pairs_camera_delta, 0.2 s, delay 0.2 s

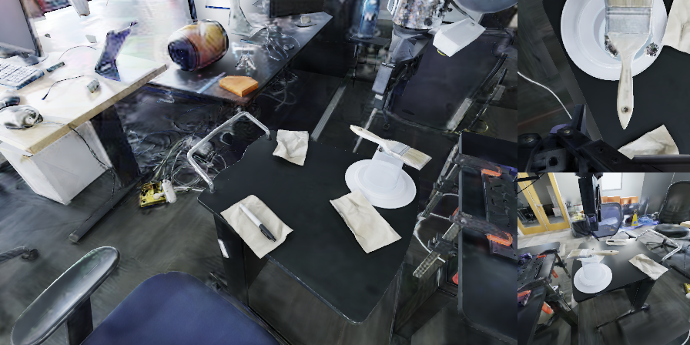R 303 -166 653, 1 72 69, -73 48 -48, 88. Camera 577, -1 -72 -70

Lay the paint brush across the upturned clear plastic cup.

done
